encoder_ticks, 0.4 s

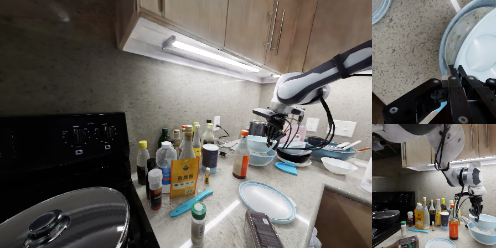R joints -52 29 30 -95 -15 126 103, 626 -313 174, 11 -2 -99, 86 -50 10, 5. Camera 378 394 393, 81 -54 -21, -55 -84 3
1455,2377,2385,968,1879,3485,3217,5

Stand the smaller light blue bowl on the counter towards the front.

1378,2197,2415,772,1954,3555,3170,0
